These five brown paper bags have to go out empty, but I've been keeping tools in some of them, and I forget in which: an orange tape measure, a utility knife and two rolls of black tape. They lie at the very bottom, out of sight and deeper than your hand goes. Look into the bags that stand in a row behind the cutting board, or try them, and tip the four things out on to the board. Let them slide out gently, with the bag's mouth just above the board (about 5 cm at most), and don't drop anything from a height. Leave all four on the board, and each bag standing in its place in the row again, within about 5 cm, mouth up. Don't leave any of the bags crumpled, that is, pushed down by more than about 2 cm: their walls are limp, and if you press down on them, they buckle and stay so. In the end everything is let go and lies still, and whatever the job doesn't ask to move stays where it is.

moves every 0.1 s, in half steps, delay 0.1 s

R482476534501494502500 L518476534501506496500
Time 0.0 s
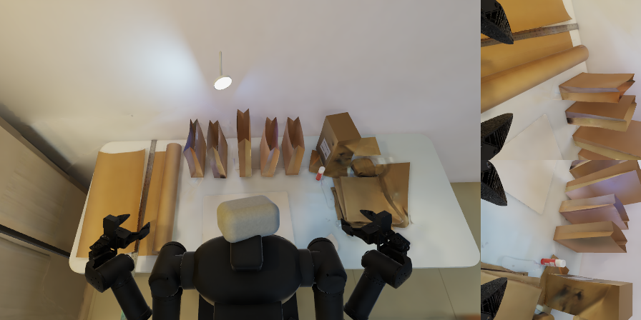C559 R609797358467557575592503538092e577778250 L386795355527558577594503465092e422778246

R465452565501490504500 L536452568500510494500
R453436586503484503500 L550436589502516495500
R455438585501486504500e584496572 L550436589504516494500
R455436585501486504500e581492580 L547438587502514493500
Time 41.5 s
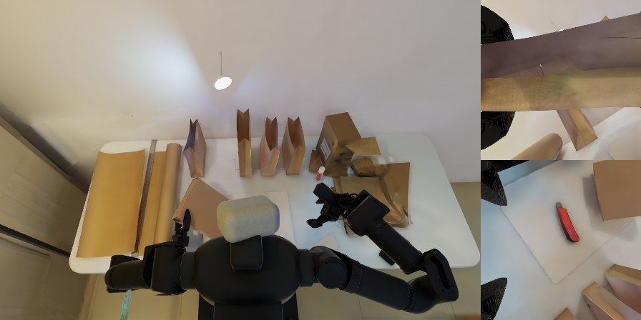C559 R568799360460588524551500586093e630730274 L428814371510480598444580522068e387768288

L515486495503500508490
L517486494505500507490e510510467
L497498492
L487500498
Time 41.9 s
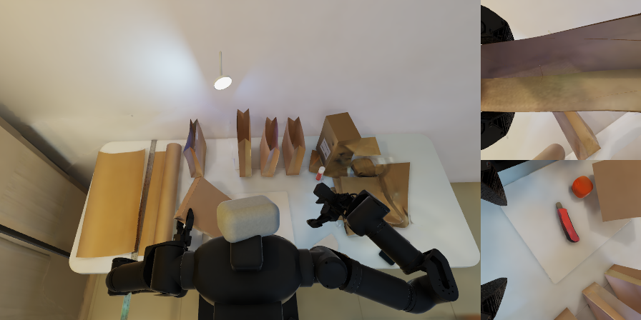C559 R568799360460588524551500586093e630730274 L431810370511477597441577525068e388769286

L479490505
L475486508
L468480511e479474482
L465478510e478472478
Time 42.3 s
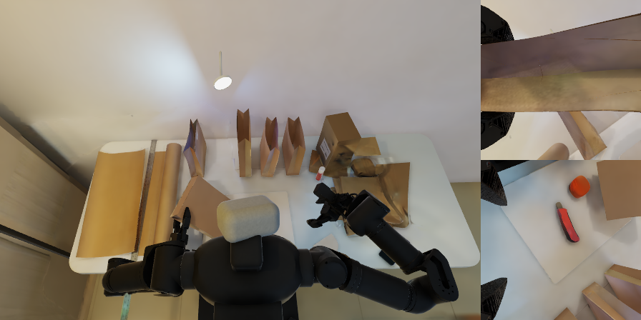C559 R568799360460588524551500586093e630730274 L428808372511478597441577525068e385766285

L473490503
L488498502
hold
L497502499
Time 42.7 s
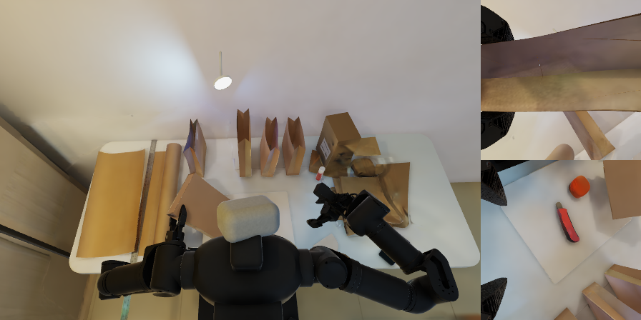C559 R568799360460588524551500586093e630730274 L424805373511477597440576525068e383763283

L497504497
L499504496
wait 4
L501504502497500499490e500500500
L504514505494500494490e501502502
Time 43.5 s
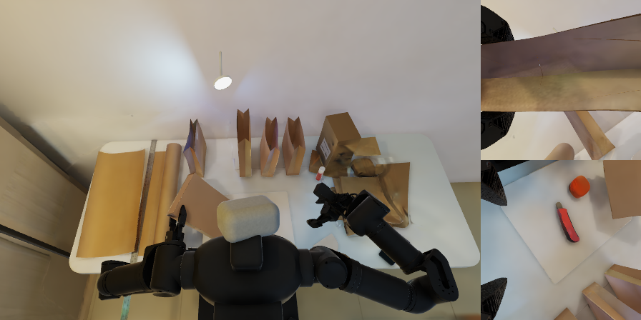C559 R568799360460588524551500586093e630730274 L424806373511478597440577524068e383763283

L510526509491500486490e505506502
L515536514488500479490e508512504
L524542519486500473490e511514507
L529548522486500465490e513516508
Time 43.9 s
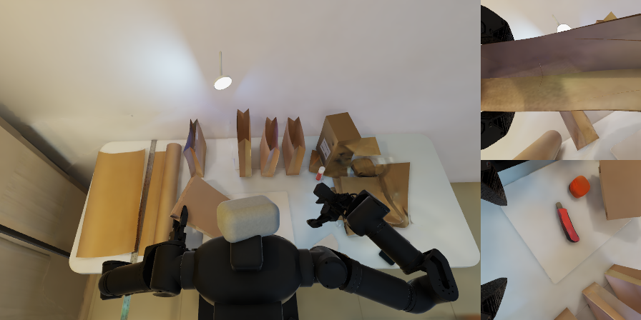C559 R568799360460588524551500586093e630730274 L426813374509486599449585516068e384765283

L538548523483498457490e515518507
L544546523484498453490e518520509
L554540522486498446490e520522510
L557532523486494441490e520522510
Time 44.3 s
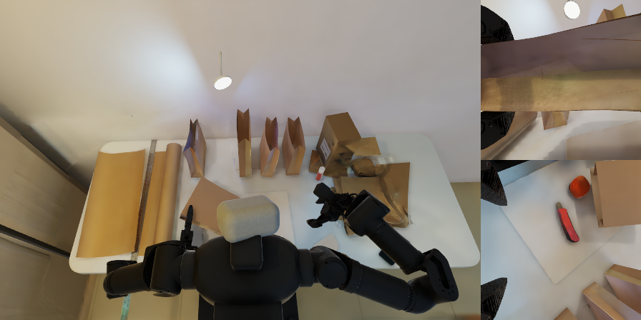C559 R568799360460588524551500586093e630730274 L434825378505498600479598503068e387768284

L562520525489492436490e523524511
L566510526489490432490e524522513
L562498527491488431490e524522513
L559486530495484430490e524522513
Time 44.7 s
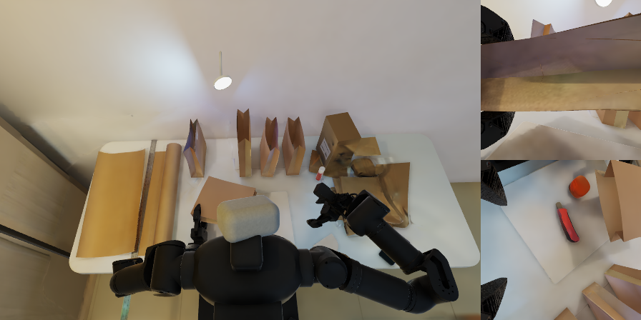C559 R568799360460588524551500586093e630730274 L446832381500508600527596492068e392773286

L553480530495480430490e526522514
L546474530495480432490e524520513
L536470530499478435490e524516513
L527470529498476439490e522516514
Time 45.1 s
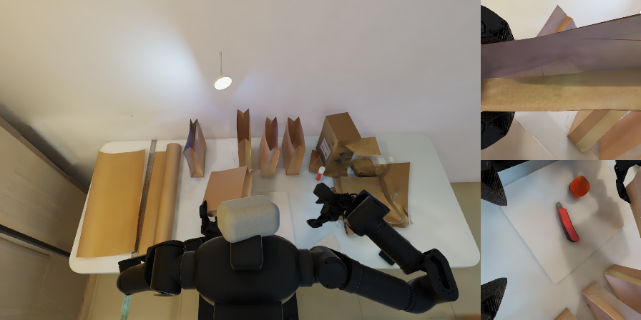C559 R568799360460588524551500586093e630730274 L456829386491516598571570495068e396777289

L522472526496478446490e521514512
L515472525498478452490e518512511
L509478520498480458490e516510509
L508482516497484467490e513508508
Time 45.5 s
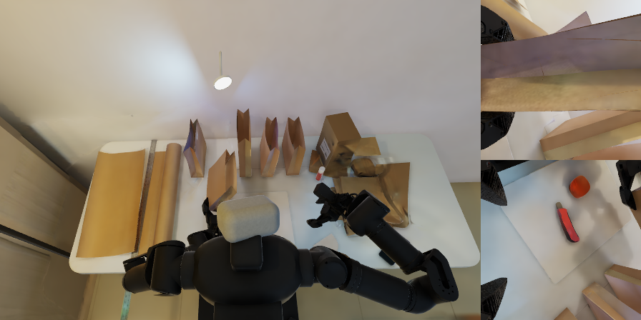C559 R568799360460588524551500586093e630730274 L460825390483524596592539506068e400779290

L505486513498488477490e508506506
L501488510501492485490e506504504
L499492504502496493490e501500502
L497496503
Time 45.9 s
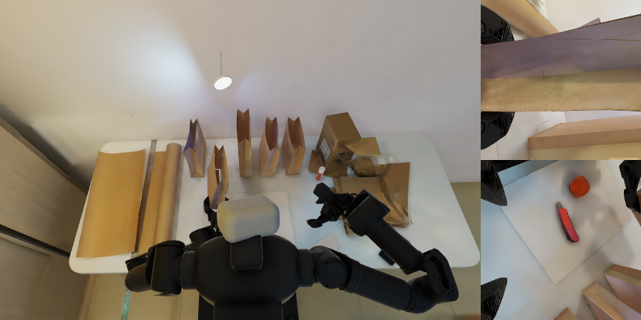C559 R568799360460588524551500586093e630730274 L461824391480528594596525513068e402780291

L499498503
hold
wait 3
L500502506e501500504
L502512518500502500490e507504508
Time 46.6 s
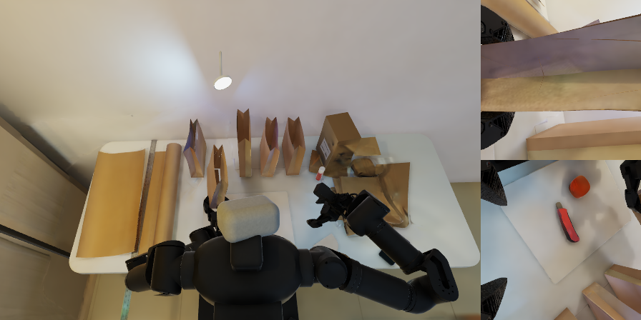C559 R568799360460588524551500586093e630730274 L461823392480528594596524513068e402781292

L504526537497502499490e513508514
L502540554497502497490e523512524
L502544573501502496490e531514529
L499552583501502496490e538514536
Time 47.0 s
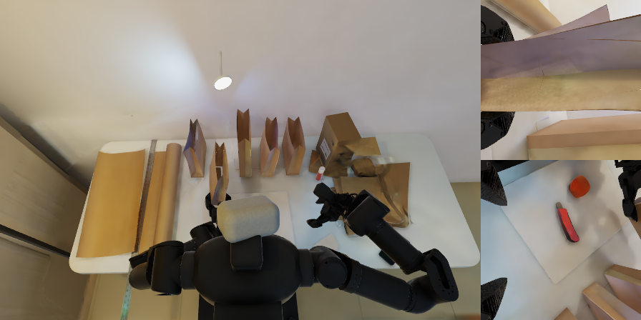C559 R568799360460588524551500586093e630730274 L463830400483530594597522511068e406782295

L497554590497502492490e543514540
L493552597497502492490e547512545
L490548601499500492490e551510550
L492546598499500490490e554506551
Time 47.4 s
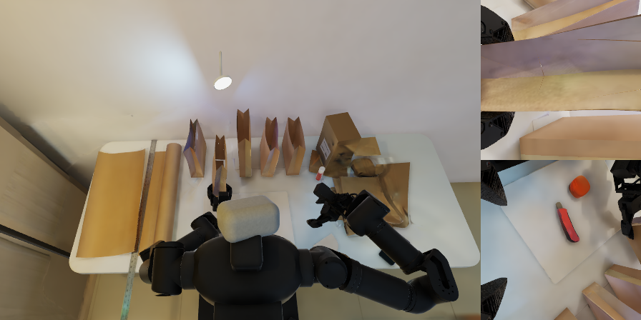C559 R568799360460588524551500586093e630730274 L463841418487532594598517507068e415785303

L491540592499502490490e554502551
L491534585501502489490e553498549
L491528577501502489490e552494548
L493524566499502490490e549492544
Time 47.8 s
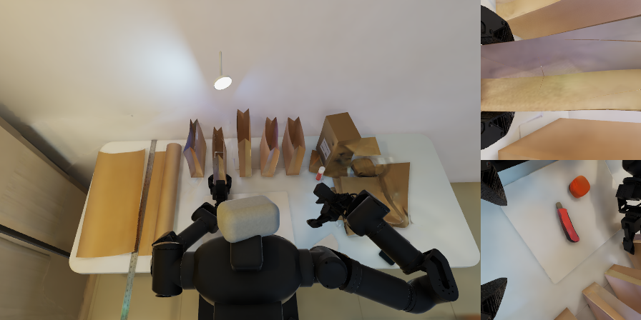C559 R568799360460588524551500586093e630730274 L463849436493533594600509504068e425785313

L494516555499500490490e543490540
L496512544499500492490e540490535
L497508535500502494490e533490529
L498506524e524492521
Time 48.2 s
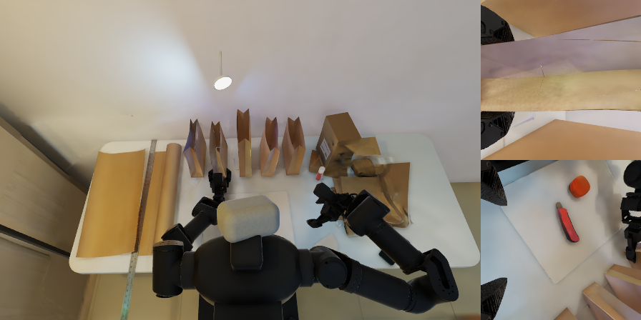C559 R568799360460588524551500586093e630730274 L463853446497534594600502502068e434783321

L496502514501500497490e515494512
L500500506e506498504
hold
hold
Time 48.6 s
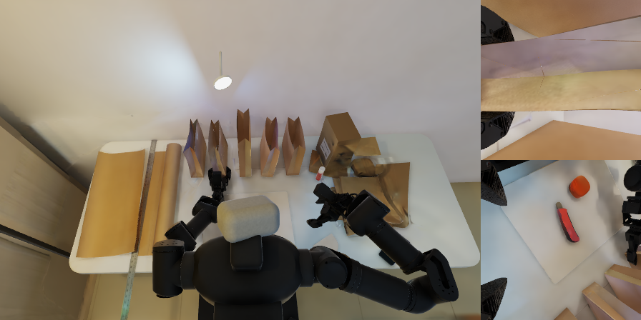C559 R568799360460588524551500586093e630730274 L463853449498534594600501502068e437782323

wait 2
L500502500
L500506500
L498506501500500500525
L498502501500500500525
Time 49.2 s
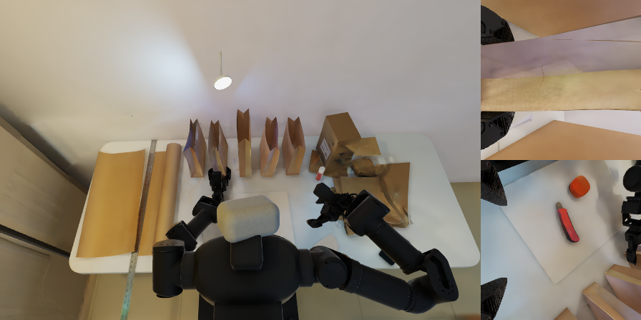C559 R568799360460588524551500586093e630730274 L463854449498533594600500502068e438782324

L499502498500500500523
L499500498500500500512
hold
hold
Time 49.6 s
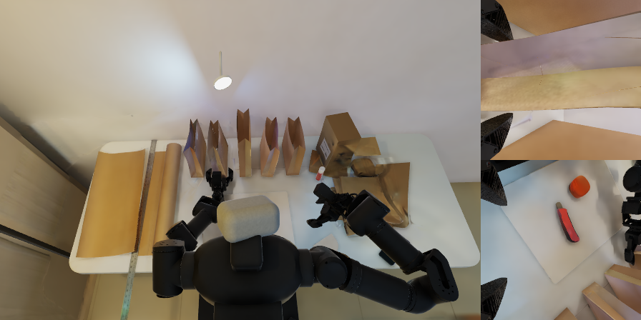C559 R568799360460588524551500586093e630730274 L463854449498533594600500502092e438782324

L499504498
hold
L500482468
L503460435
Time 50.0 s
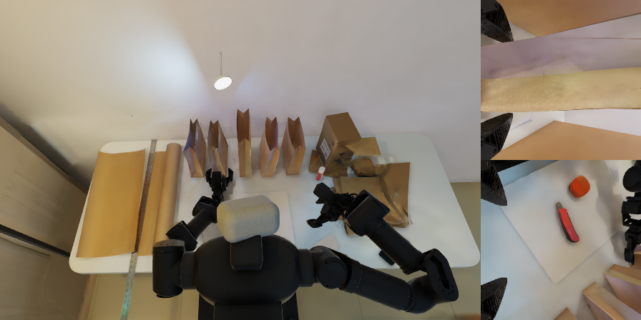C559 R568799360460588524551500586093e630730274 L462853448498533594600500502092e436783322

L507452417
L511454416
L510452418
L507454417
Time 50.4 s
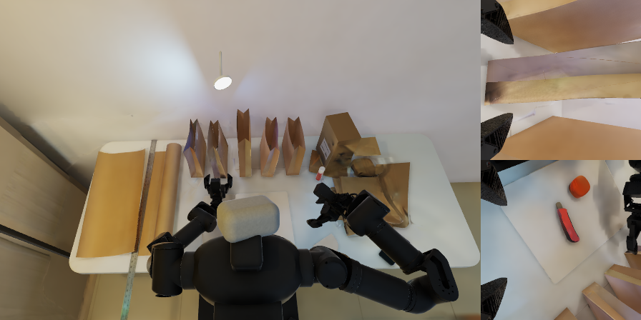C559 R568799360460588524551500586093e630730274 L462844433497533594600501503092e419784310

L506472449
L507494483
L504500499
hold
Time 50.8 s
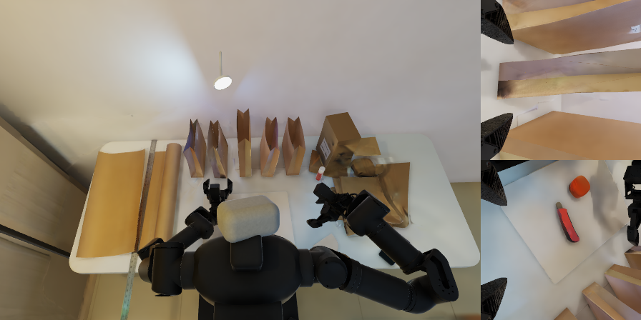C559 R568799360460588524551500586093e630730274 L463839425498533594600500502092e411783305

hold
L490508497e491494503
L456526494497504499500e465480508
L398542493e436460510
L345540492e421448510
L336528491500498506500e426446506
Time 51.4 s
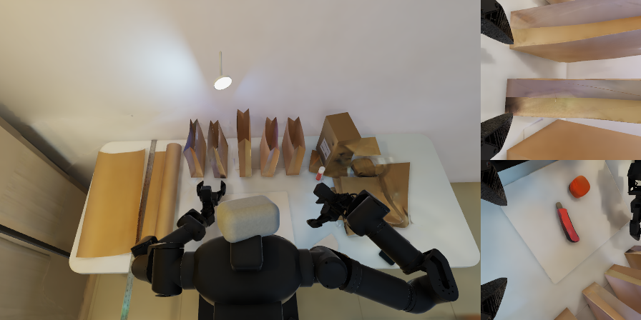C559 R568799360460588524551500586093e630730274 L450844424501534594600497500092e404779306

L375512492502496506500e450460502
L446502497e479482501
L491502499
hold
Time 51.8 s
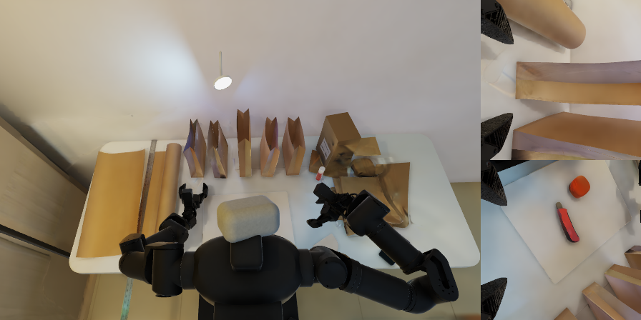C559 R568799360460588524551500586093e630730274 L430847422498534594600500502092e395772307

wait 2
L500500506e501500504
L497506522e513506513
L495514540e527512522
L492518556e539516533
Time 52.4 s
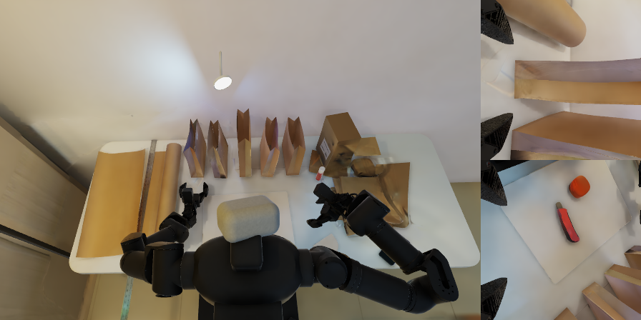C559 R568799360460588524551500586093e630730274 L430848425499534594600500501092e398773308

L492518568501498502500e550518542
L494518574e559518547
L496514573e564514550
L496512567e563508548
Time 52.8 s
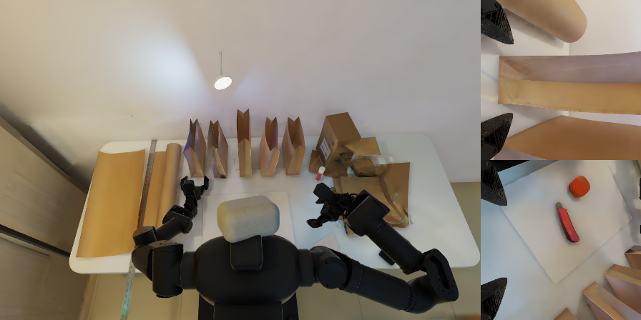C559 R568799360460588524551500586093e630730274 L430852438499534594600500501092e407776316

L497508558e560504545
L502504548e554500539
L502502535e540498529
L501500521e523498517
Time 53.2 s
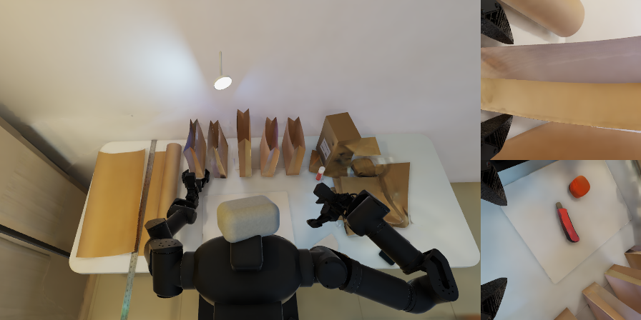C559 R568799360460588524551500586093e630730274 L430854449498534594600500502092e418777324

L499500509e508498506
hold
hold
hold
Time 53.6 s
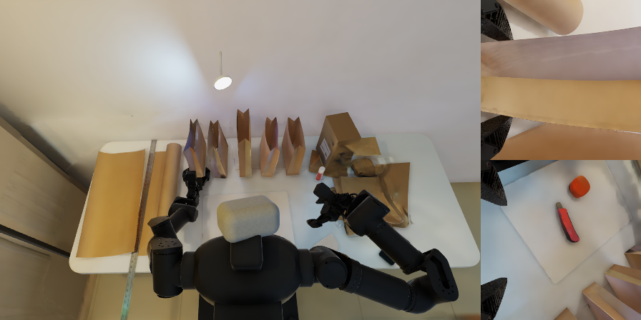C559 R568799360460588524551500586093e630730274 L430854450498534594600501502092e421777326

hold
L498498501499500498460
L500498500499500498460
L500500500500500500460
L500502500500500500460
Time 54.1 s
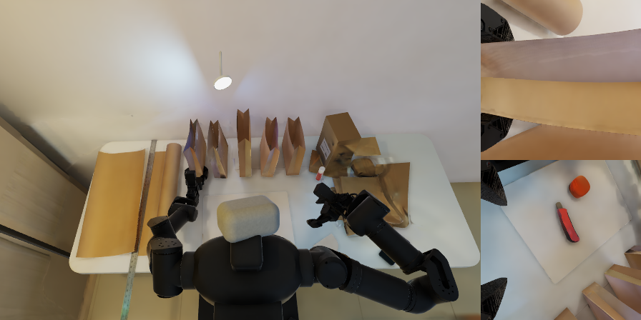C559 R568799360460588524551500586093e630730274 L430854451498534594600500502068e421777326

L499502498500500500460
L499502498500500500460
L499500498500500500460
L500488487
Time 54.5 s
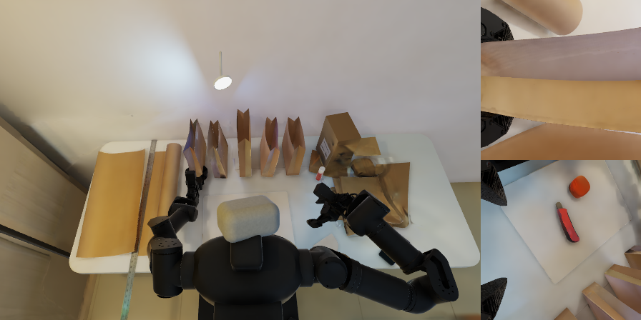C559 R568799360460588524551500586093e630730274 L430854451498533594600500502065e420777326

L500478475
L503458442
L509446415
L510442401
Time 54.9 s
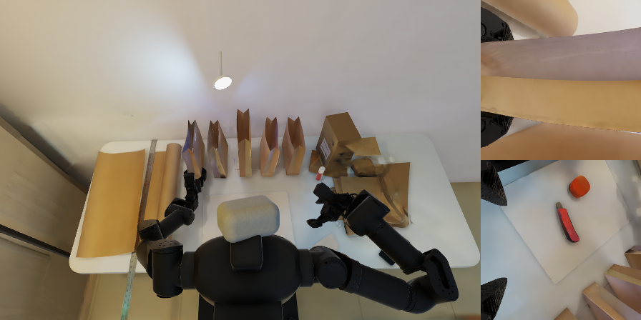C559 R568799360460588524551500586093e630730274 L429848443496533594600501504065e408774320

L510442401
L508442400
L508442400
L508442400
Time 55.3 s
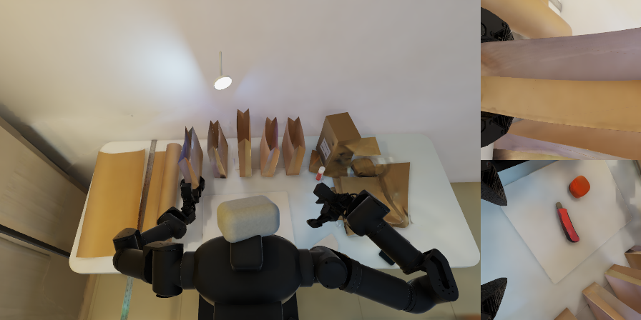C559 R568799360460588524551500586093e630730274 L430836423497533594600501503065e389766308

L508442402
L508442400
L508442400
L506444401
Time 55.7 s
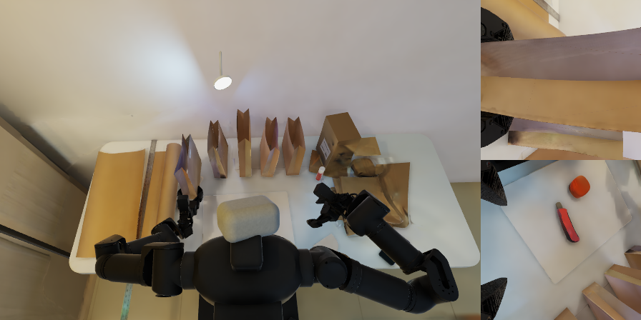C559 R568799360460588524551500586093e630730274 L431824403497533594600501503065e379755299

L506444401
L504468439
L504492480
hold
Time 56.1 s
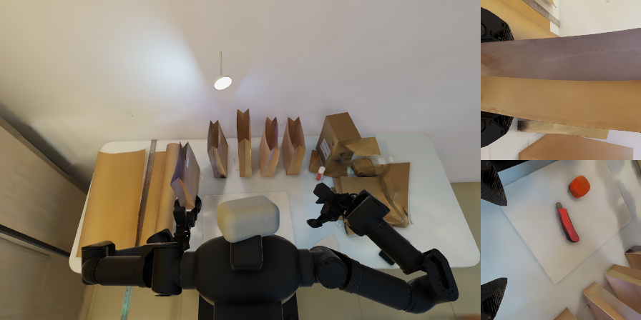C559 R568799360460588524551500586093e630730274 L431816388498534594600500502065e373746293

hold
hold
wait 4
L498500501499504515490
L496500499498506532490
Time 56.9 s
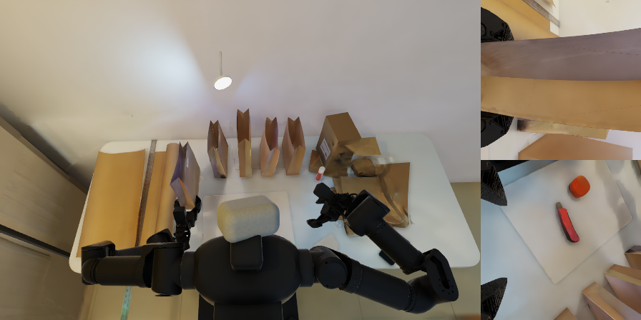C559 R568799360460588524551500586093e630730274 L431816388498534594600502502065e373746293

L495496504502506537490
L497496503502508535490
L497498503502508535490
L495496504502508537490
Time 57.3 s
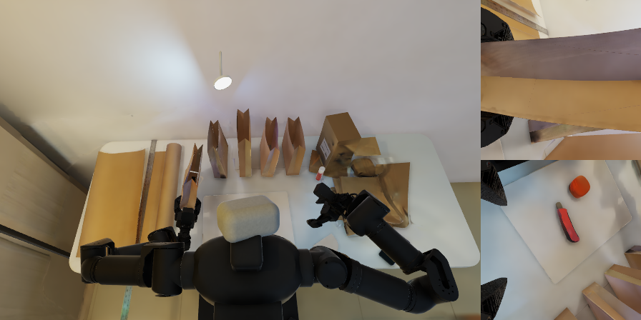C559 R568799360460588524551500586093e630730274 L430816388494533594596529497065e373745294

L496498501502506537490
L499496503504506537490
L499498503504508535490
L497498503504508535490
